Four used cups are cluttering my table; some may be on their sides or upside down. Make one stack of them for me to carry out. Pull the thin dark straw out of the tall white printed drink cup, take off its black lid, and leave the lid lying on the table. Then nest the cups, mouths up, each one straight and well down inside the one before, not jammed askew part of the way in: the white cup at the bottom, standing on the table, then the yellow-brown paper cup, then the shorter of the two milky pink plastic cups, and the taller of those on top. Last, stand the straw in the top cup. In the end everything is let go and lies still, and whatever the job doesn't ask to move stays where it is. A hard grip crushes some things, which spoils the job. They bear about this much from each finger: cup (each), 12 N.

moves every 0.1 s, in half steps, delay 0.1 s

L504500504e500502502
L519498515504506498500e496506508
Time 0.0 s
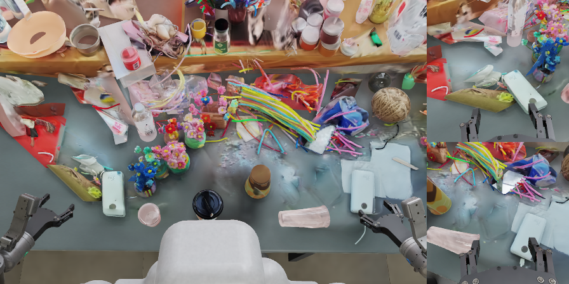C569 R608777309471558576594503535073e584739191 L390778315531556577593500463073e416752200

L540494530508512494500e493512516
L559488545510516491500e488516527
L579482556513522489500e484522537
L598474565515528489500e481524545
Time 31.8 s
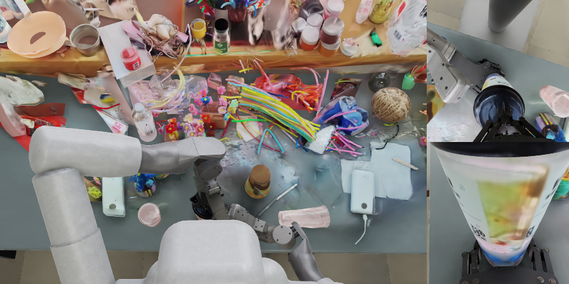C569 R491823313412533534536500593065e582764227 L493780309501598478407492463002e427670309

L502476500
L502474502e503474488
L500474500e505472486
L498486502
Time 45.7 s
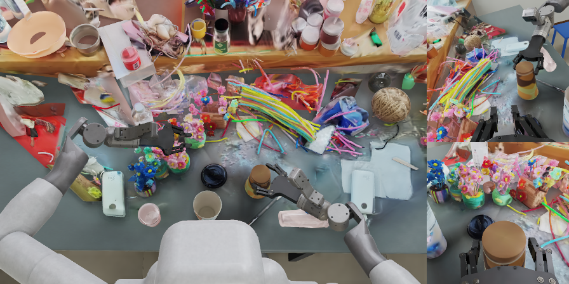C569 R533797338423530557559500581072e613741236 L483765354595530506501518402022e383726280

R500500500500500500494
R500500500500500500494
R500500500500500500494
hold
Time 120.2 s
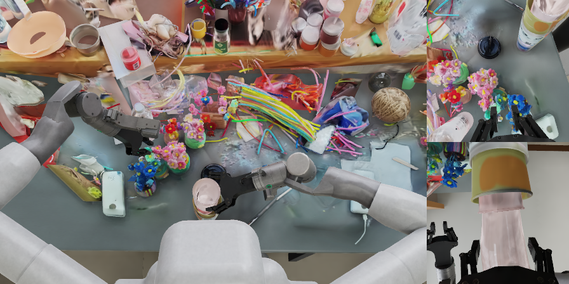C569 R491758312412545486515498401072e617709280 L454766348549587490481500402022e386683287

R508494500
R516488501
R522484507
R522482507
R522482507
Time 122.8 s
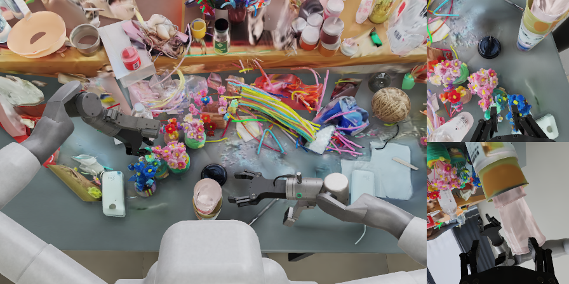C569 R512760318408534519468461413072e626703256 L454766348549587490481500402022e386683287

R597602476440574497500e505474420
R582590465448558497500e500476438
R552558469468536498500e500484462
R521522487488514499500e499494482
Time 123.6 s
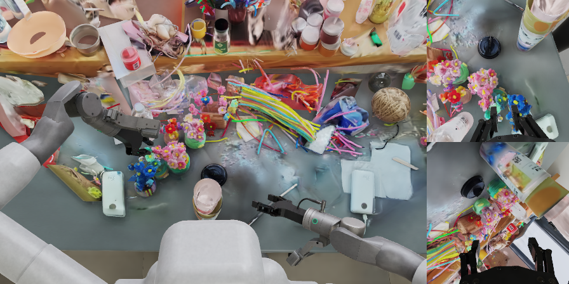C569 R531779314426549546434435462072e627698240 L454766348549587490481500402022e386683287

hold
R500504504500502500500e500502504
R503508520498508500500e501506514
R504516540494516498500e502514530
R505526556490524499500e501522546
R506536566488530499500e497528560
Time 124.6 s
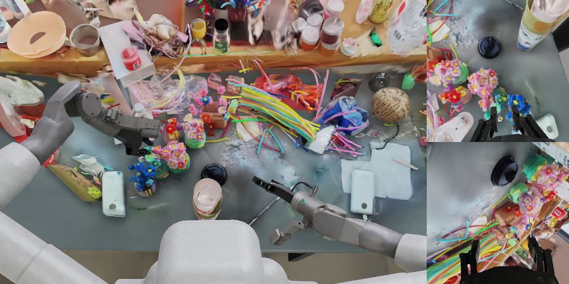C569 R535794333448563559424435502072e625706259 L454766348549587490481500402022e386683287

R501582518459540486500e465536590
R496582494455538485500e457534589
R490574471453532483500e453532583
R487564451453528481500e448528577
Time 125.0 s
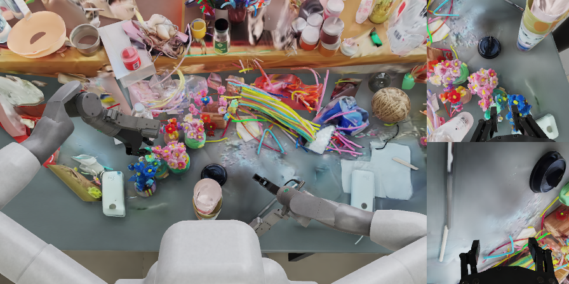C569 R537812334474585546424452545072e618713277 L454766348549587490481500402022e386683287

R482550437453526481500e446526569
R478536427455520483500e447522561
R478522429461516484500e451516551
R482512437467512486500e458512540
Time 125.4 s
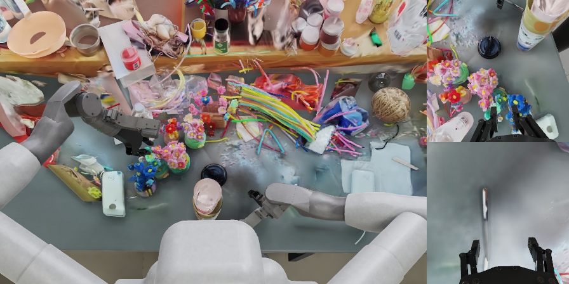C569 R535822318493599516431484570072e608718290 L454766348549587490481500402022e386683287

R485504453475508489500e468510530
R491500474486504493500e479506517
R494498494e490502509
hold
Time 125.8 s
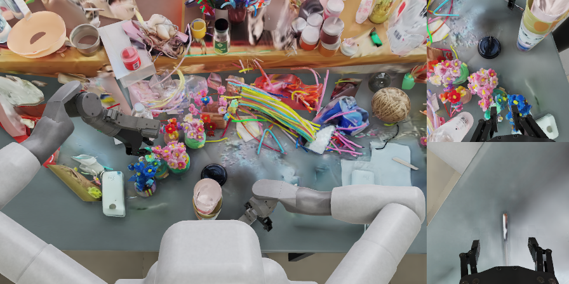C569 R532823309500600500434500575072e602720295 L454766348549587490481500402022e386683287

R500498504
R500500504
hold
hold
hold
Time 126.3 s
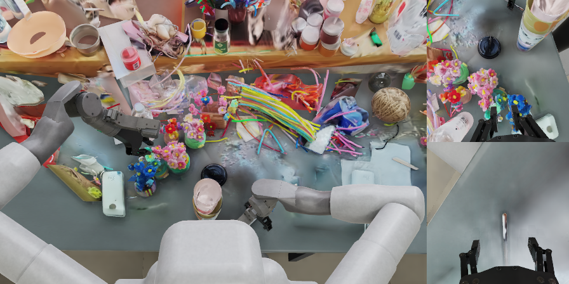C569 R532823309500600500434501575072e602720295 L454766348549587490481500402022e386683287

hold
R498502502500500500460
R500506504500500500460
R500510502500500500460
R500508500500500500474
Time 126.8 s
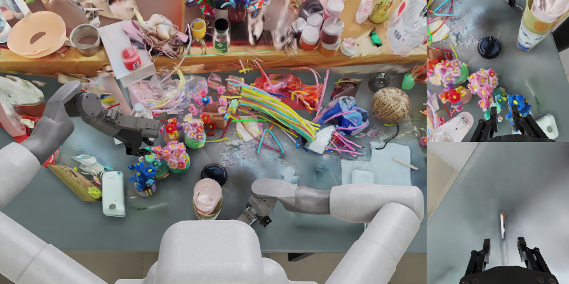C569 R532824310500600500434500575035e601720295 L454766348549587490481500402022e386683287

R500508498500500500486
R502510500
R502510498
R502508498
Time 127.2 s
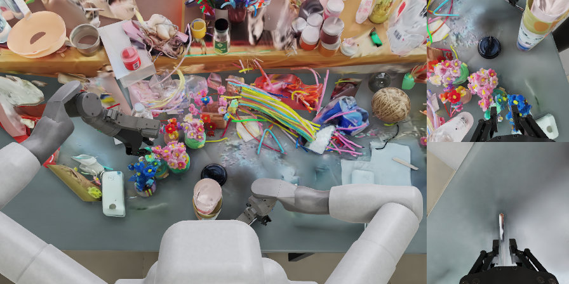C569 R532825311500600500434500575016e601721295 L454766348549587490481500402022e386683287

R502510498
R502512496
R502510496
R500510496
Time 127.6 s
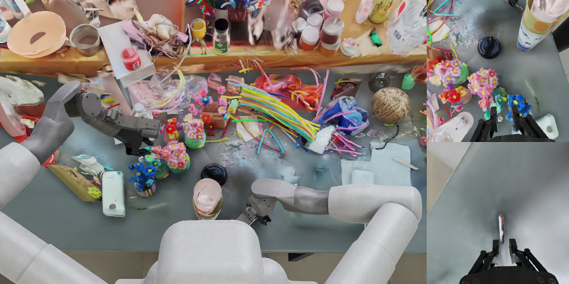C569 R532826311500600500434500575016e601721295 L454766348549587490481500402022e386683287

R500512496
R502510496
R502506496
R502504496
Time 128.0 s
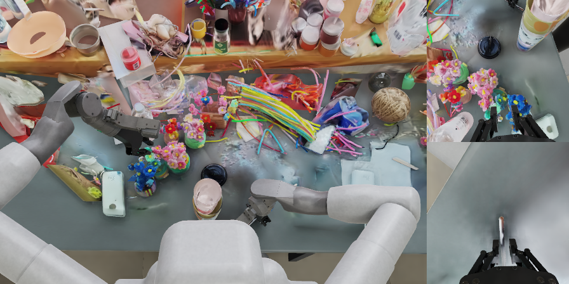C569 R532828311500600500434500575016e600722296 L454766348549587490481500402022e386683287

R500504496
R502504496
R502504496
hold
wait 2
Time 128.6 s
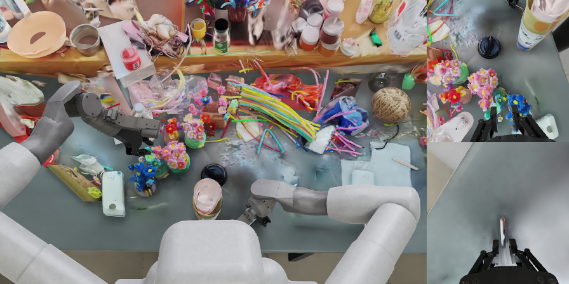C569 R532828311500600500434500575016e600722295 L454766348549587490481500402022e386683287

R500504500
R500506500
R500506500
R500504498500498500495
R498502500500498500495
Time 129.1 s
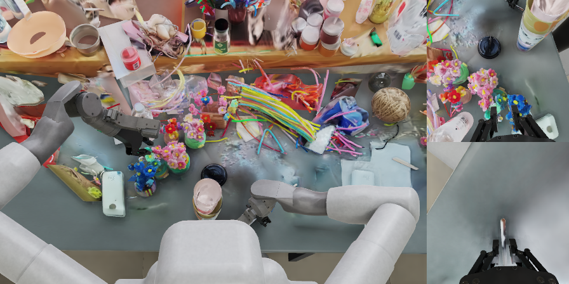C569 R533829311500600500434500575015e600723295 L454766348549587490481500402022e386683287

R498504500500500500493
R500504500500500500494
R500502498500500500495
R500500498500500500495
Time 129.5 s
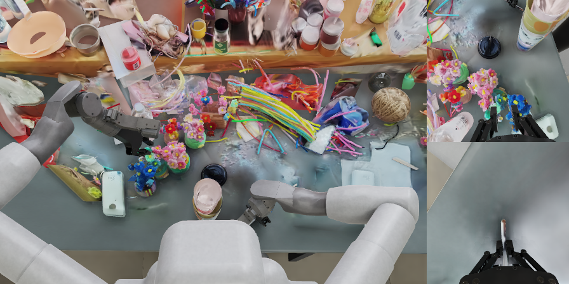C569 R533830311500600500434500575006e600723295 L454766348549587490481500402022e386683287

R500496498
R500490500
R500482500500500500504
R500476502
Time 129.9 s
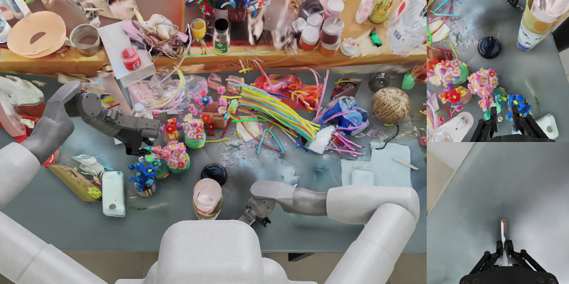C569 R533829310500600500433500575005e600723295 L454766348549587490481500402022e386683287

R500474502
R500474504
R498482504
R498490504
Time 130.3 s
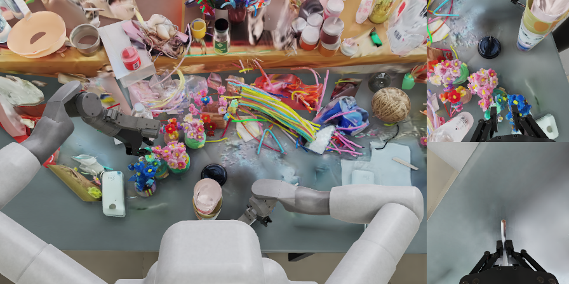C569 R533825310500600500433500575005e601720295 L454766348549587490481500402022e386683287

R500496502
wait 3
R498494500498502502500e502500498
R490486495494506506500e508500492
R477474489489508515500e515500485
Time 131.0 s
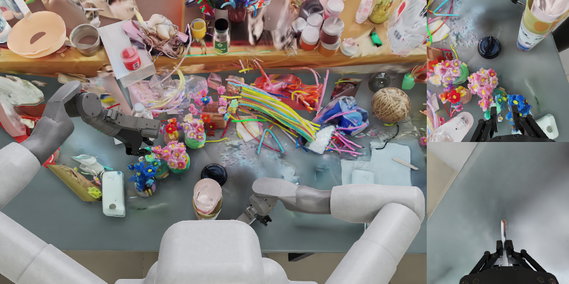C569 R532823310499600499435500576005e602720295 L454766348549587490481500402022e386683287

R467458482483512523500e525500477
R461440486480516529500e530498468
R455420491478516535500e534496462
R452400499480516539500e538494456
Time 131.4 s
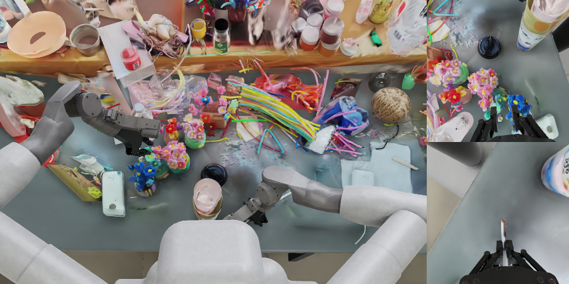C569 R525813307480597486442500581005e608719289 L454766348549587490481500402022e386683287

R452380505483516545500e541492450
R459360512487514551500e543486443
R469342518493512550500e543482439
R479330519497510550500e539480438
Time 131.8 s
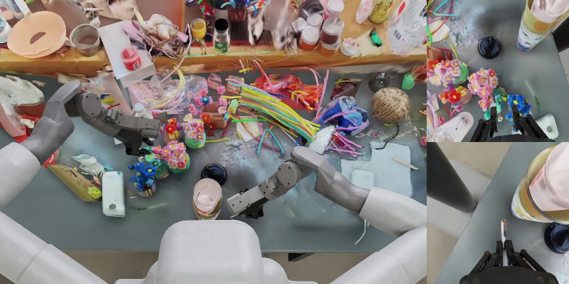C569 R515786307447582478452492587005e616717279 L454766348549587490481500402022e386683287

R489322517503506552500e534476436
R503322514507504550500e532472436
R510324503511502545500e527470438
R516334495516500539500e523468441
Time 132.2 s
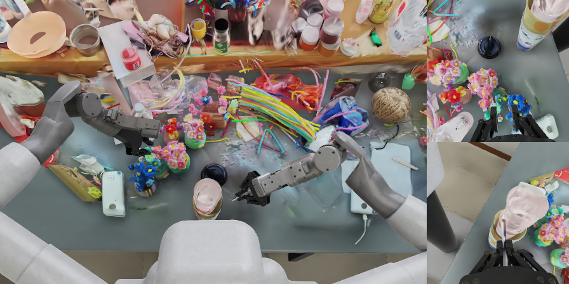C569 R512748309420556481461475589005e622712267 L454766348549587490481500402022e386683287

R517348485518498535500e519468445
R517366479518496529500e513470451
R515390475515496523500e510472459
R511412475513496517500e506478468
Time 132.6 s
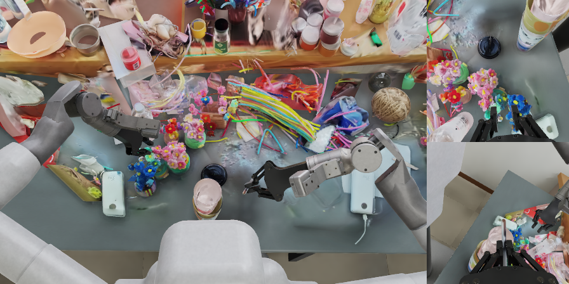C569 R515716306408536484468456584006e626705256 L454766348549587490481500402022e386683287

R509438477511496511500e505484476
R505466486506498508500e501490486
R502490496e502496494
hold
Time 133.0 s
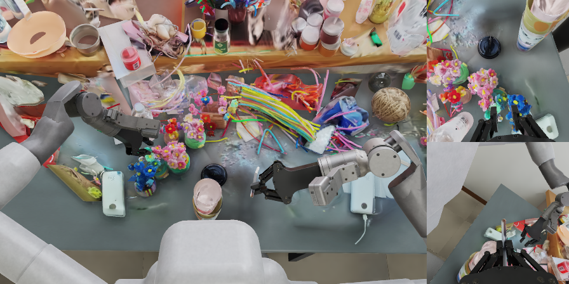C569 R517705302406530484470448580006e627702251 L454766348549587490481500402022e386683287

hold
hold
hold
R492496502496500502500e498508508
R473486510484502509500e495524526
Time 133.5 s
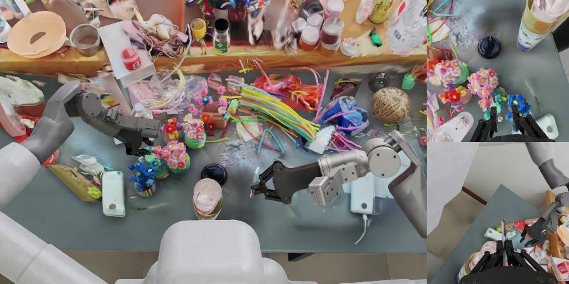C569 R516705302406529484470449581006e627703252 L454766348549587490481500402022e386683287

R449476517471506520500e489548547
R435470522459506524500e479568559
R429474522451506525500e470580564
R431478522449504521500e461584560
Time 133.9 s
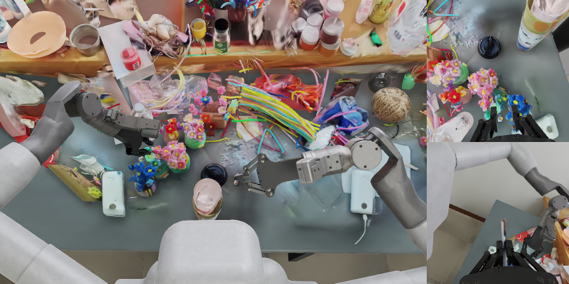C569 R506700306402513484480466592006e624713261 L454766348549587490481500402022e386683287

R441484515453502517500e459580548
R455488513463502512500e462566534
R472494506476500507500e473544520
R488498501492498504500e488518509
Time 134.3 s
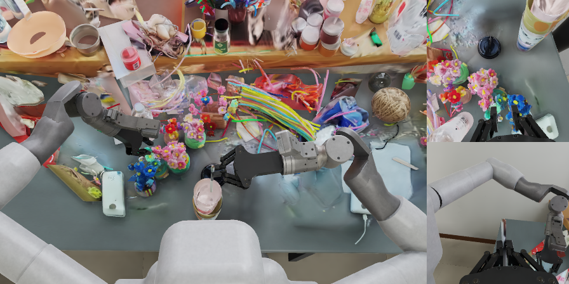C569 R495697310401498485485493599006e617726270 L454766348549587490481500402022e386683287

hold
hold
hold
hold
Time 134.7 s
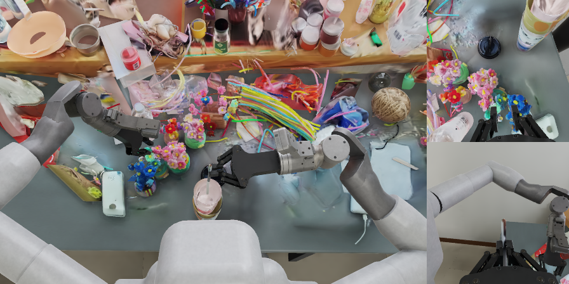C569 R494697310401496484485495599006e615728271 L454766348549587490481500402022e386683287

R500510500502500498500
R500520500504500498500
R502524500506500498500
R502526502506502498500
R500528502
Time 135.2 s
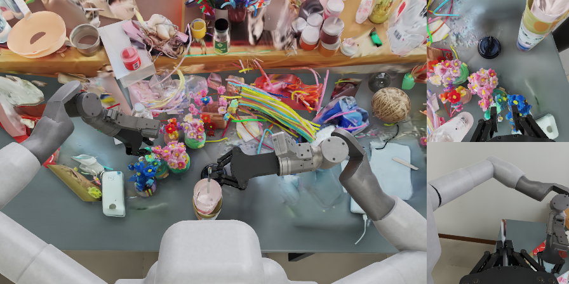C569 R494700310401498484485491598006e616729270 L454766348549587490481500402022e386683287

R500530500
R500532500
R500532500
R500532500
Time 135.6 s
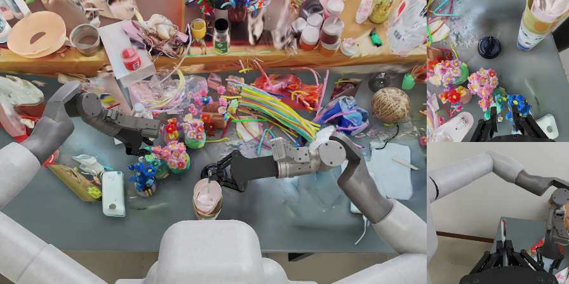C569 R494706310401499485485490598006e616730268 L454766348549587490481500402022e386683287

R500532500
R500532502
R500532500
R498532500
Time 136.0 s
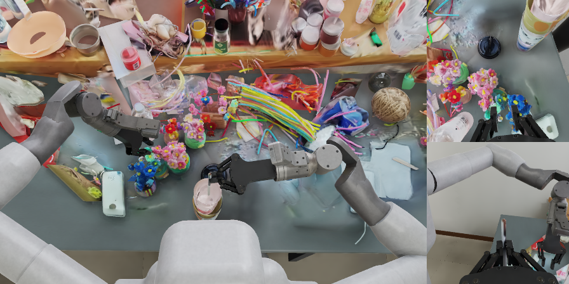C569 R494712310401499485485490598006e616731267 L454766348549587490481500402022e386683287

R498532500
R498530500
R500530500
R500530500
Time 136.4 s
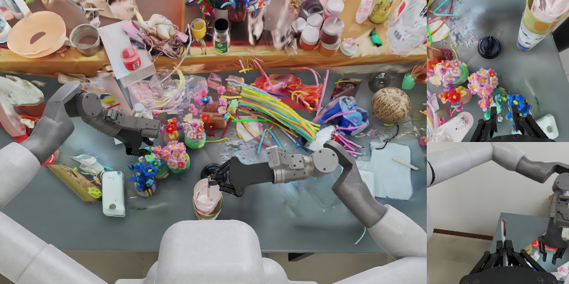C569 R494718311401499485485490598006e616732265 L454766348549587490481500402022e386683287

R498530500
R498530498
R500532498
R500532500
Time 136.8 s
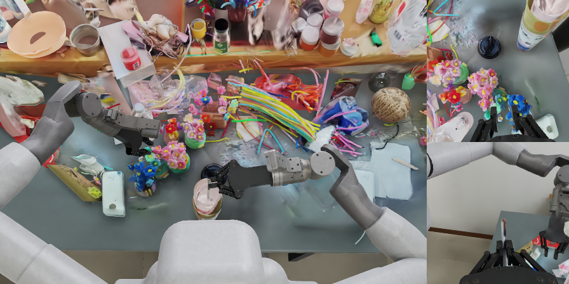C569 R493724311401499485485490598006e615734264 L454766348549587490481500402022e386683287

R498530500
R498530500
R498530500
R498530500
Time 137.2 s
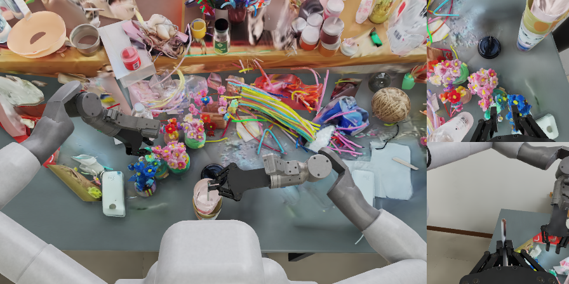C569 R493729311401499485485490598006e614735264 L454766348549587490481500402022e386683287

R500528498
R500520498
R500512500
R500510500
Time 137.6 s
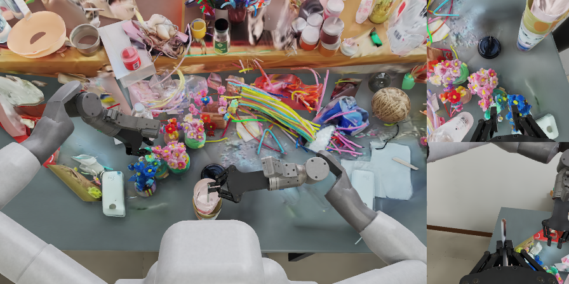C569 R493734311401499485485490598006e614737263 L454766348549587490481500402022e386683287

R500510498
R498510498
R500508498498498500525
R500504500498500500525
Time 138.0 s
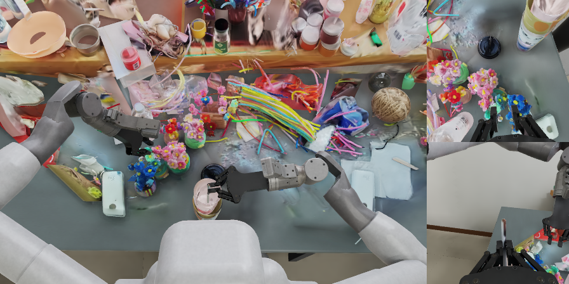C569 R493736311401499485485491598009e614737263 L454766348549587490481500402022e386683287

R500500500500500500518
hold
hold
hold
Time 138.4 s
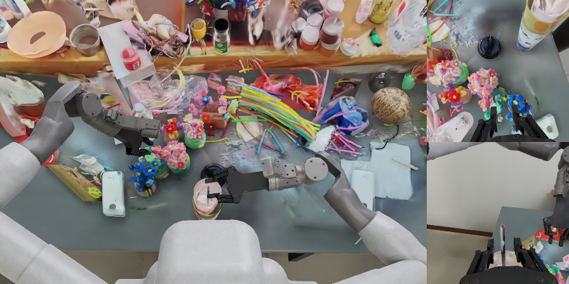C569 R493736311401499485485491598030e614737263 L454766348549587490481500402022e386683287

hold
R506494500
R514490501
R520488505
R520488505
R518488505
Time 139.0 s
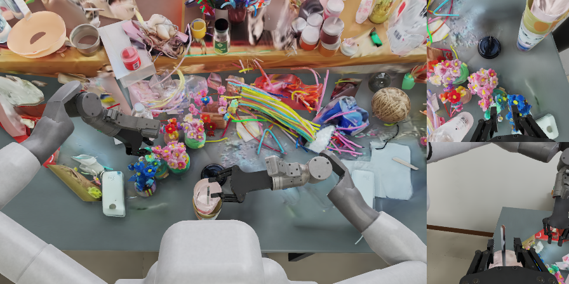C569 R496734311401499484484491598030e615735262 L454766348549587490481500402022e386683287

R518486505
R518486505
R518486503
R512492501
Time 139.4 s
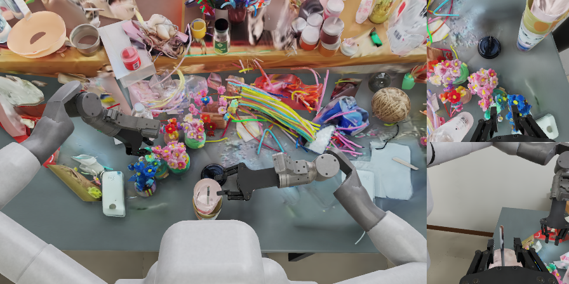C569 R499731312401499484484491598030e616733261 L454766348549587490481500402022e386683287

R504498502
hold
hold
R548502541494512498500e511486485
R641494610484530497500e528458462
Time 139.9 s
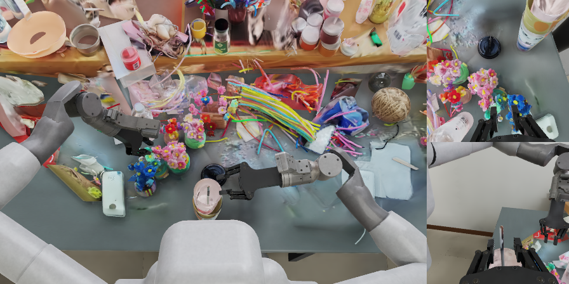C569 R502731313401499485486492599030e618731260 L454766348549587490481500402022e386683287

R667490623484536495500e532448460
R596496569492522494500e517470479
R525502515498506498500
hold
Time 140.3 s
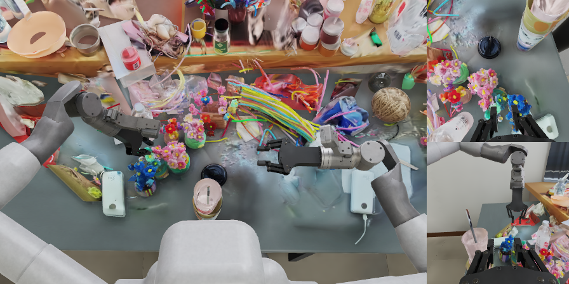C569 R524729330400500502502500600030e622725255 L454766348549587490481500402022e386683287

hold
hold
hold
hold
